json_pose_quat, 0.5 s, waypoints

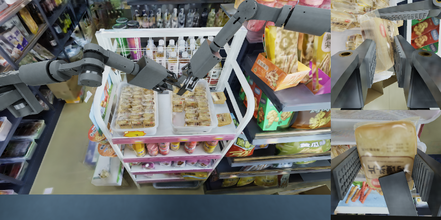R 525 -62 219, -2 50 -87, -100 -4 0, 50. L 514 -43 235, 34 -65 -68, 4 -71 70, 17. Base. Head 0 52. Camera 56 -6 666, 62 0 -79, 0 -100 0
{"right": {"position": [0.525, -0.062, 0.219], "rotation": [0.179, -0.695, 0.671, 0.186], "gripper": 0.050}, "left": {"position": [0.514, -0.043, 0.235], "rotation": [0.372, 0.912, 0.082, 0.152], "gripper": 0.017}, "base": [0.000, 0.000, 0.000], "head": [0.000, 0.902]}

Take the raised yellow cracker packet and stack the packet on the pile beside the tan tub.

{"right": {"rotation": [0.179, -0.695, 0.671, 0.185], "gripper": 0.048}, "left": {"rotation": [0.373, 0.911, 0.082, 0.153], "gripper": 0.050}, "head": [0.000, 0.901]}
